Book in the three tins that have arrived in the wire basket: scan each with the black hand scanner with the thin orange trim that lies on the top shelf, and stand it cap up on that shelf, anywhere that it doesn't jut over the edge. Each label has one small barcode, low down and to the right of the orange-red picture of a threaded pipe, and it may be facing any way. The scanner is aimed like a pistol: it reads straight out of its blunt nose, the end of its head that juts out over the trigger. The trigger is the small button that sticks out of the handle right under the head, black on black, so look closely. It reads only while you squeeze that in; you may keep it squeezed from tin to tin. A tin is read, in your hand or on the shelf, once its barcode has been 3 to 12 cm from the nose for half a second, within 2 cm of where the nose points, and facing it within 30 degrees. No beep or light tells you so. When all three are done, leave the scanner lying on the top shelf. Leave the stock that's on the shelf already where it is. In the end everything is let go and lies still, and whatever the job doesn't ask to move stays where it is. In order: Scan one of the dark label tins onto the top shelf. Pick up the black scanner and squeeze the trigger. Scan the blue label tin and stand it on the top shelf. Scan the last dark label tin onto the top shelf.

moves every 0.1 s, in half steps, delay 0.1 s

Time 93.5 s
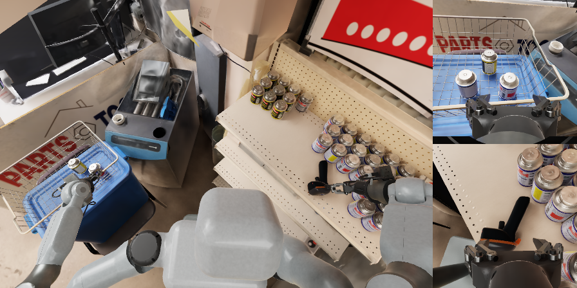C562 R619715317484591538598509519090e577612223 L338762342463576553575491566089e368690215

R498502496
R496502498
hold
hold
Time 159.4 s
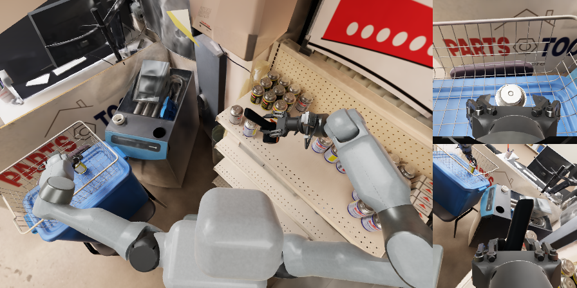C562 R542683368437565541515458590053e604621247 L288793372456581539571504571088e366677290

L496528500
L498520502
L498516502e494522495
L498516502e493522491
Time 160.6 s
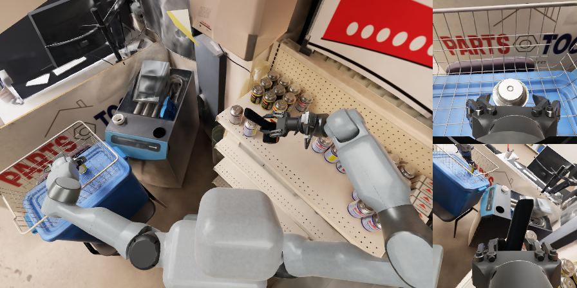C562 R542683368437565541515458590053e604621247 L288800372456581540571504571088e366684292

L498502496
hold
hold
hold
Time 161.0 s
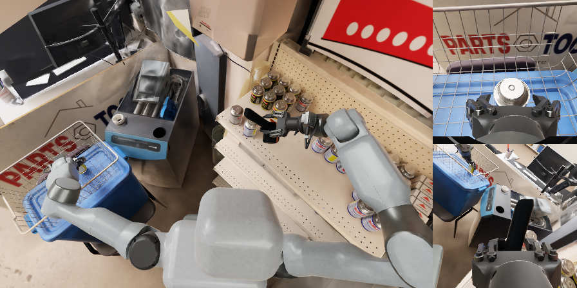C562 R542683368437565541515458590053e604621247 L287800372456581539571504571088e366685292

hold
hold
L500502500500498500460
L500502500500498500460
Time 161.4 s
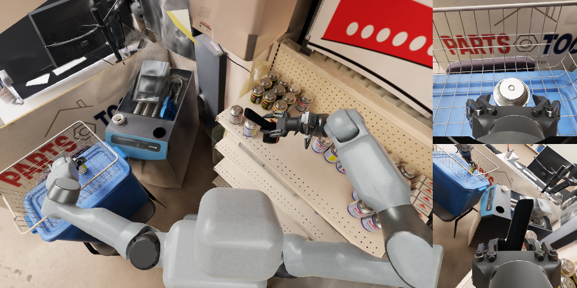C562 R542683368437565541515458590053e604621247 L287800372456581539570504571079e366685291

L502502500500500498460
L500500500500500500460
L500500500500500500460
L500500500500500500460
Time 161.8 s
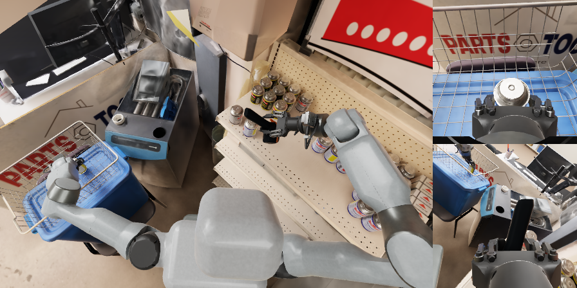C562 R542683368437565541515458590053e604621247 L287801372456581539570504571066e366684291

L500476504
L499454506
L503416514500498500490
L510396517
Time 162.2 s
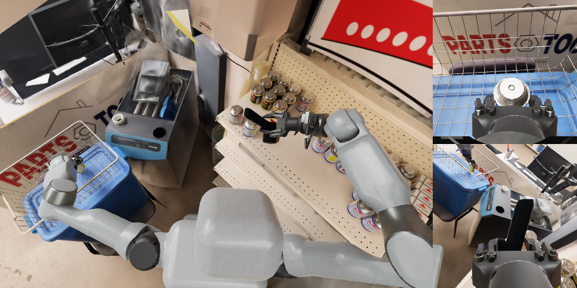C562 R542683368437565541515458590053e604621247 L288790372456582536570505571066e364679286

L524392525
L536400520
L529442513
L513476511
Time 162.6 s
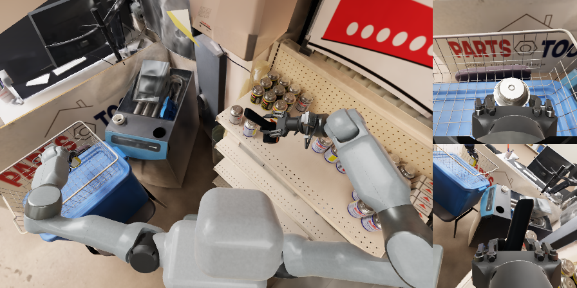C562 R542683368437565541515458590053e604621247 L293775374456582538570504572066e363674279

hold
L496498502
L497494506
L497492506
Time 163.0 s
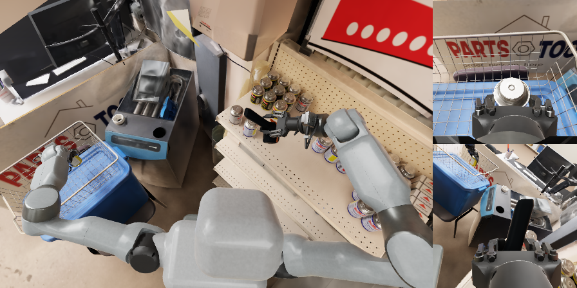C562 R542683368437565541515458590053e604621247 L293776374457582537570504571066e363673278

L497492506
L498494504
L498496502
hold
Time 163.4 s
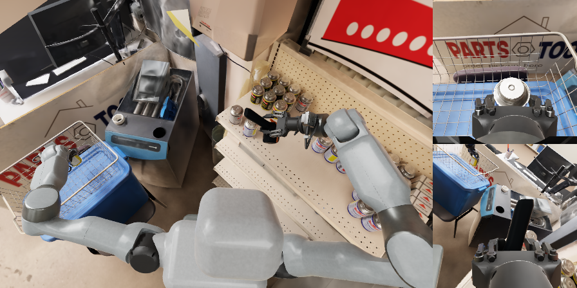C562 R542683368437565541515458590053e604621247 L293775374457582538570504572066e363673277

hold
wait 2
L524484501500506498490
L550468501500510496490
L566464505503512492490
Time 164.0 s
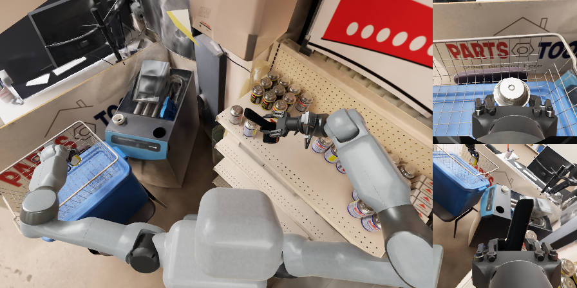C562 R542683368437565541515458590053e604621247 L298770374459582540573503569066e362671273

L572470502503514492490
L574474500503516494490e512446479
L578476500501516494490e519430492
L555482496498512496490
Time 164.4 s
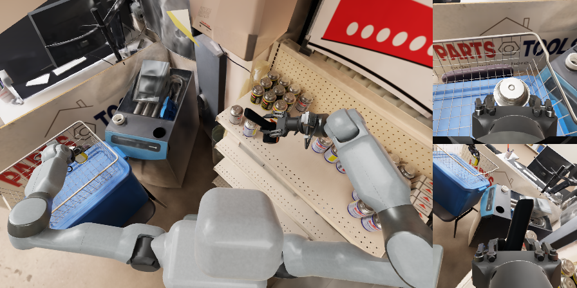C562 R542683368437565541515458590053e604621247 L309764375465582545579500562066e363665268

L557486496501512494490
L567484495501516494490e519450492
L576476500503518494490e525440495
L555484496500512496490
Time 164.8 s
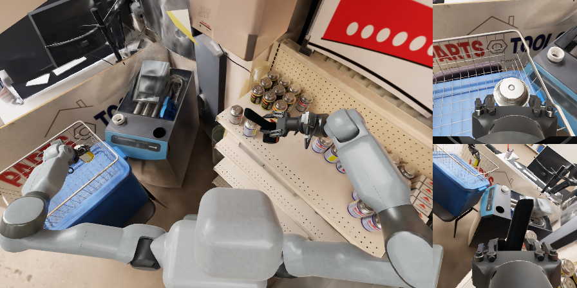C562 R542683368437565541515458590053e604621247 L321759375472583549584497554066e366655266

L559492494501512494490
L569486495503516494490
L579478498503518494490e525454493
L557486498500512496490e524458503
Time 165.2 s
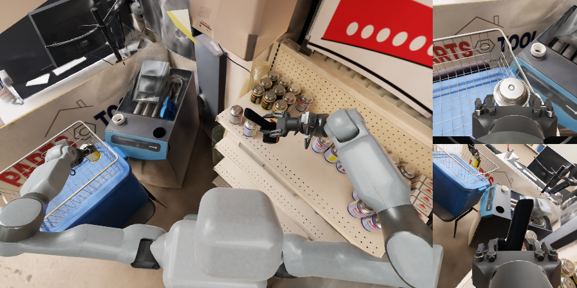C562 R542683368437565541515458590053e604621247 L334755375480582553589493544066e370648263

L557488496500514496490
L567490491503516494490
L579482496505518494490
L559488496502512496490e517474496
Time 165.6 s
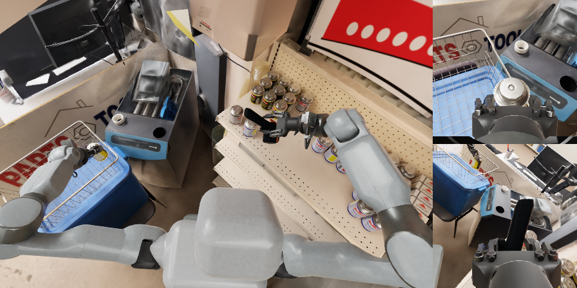C562 R542683368437565541515458590053e604621247 L344752374487582556593491536066e373642262

L561488496503514494490e518474498
L567488493503516494490
L577484494505518494490
L559488496502512496490
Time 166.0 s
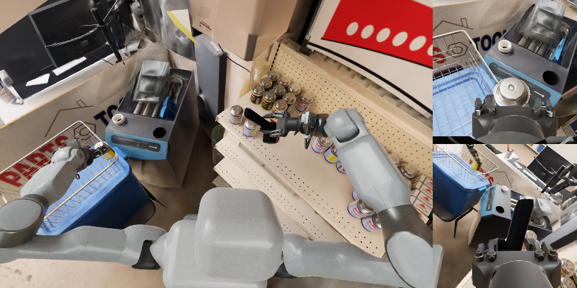C562 R542683368437565541515458590053e604621247 L356749373495580559596487525066e376638260

L559488496502512496490
L569486495505516494490
L581482496505520494490
L559488494502514496490e511486493
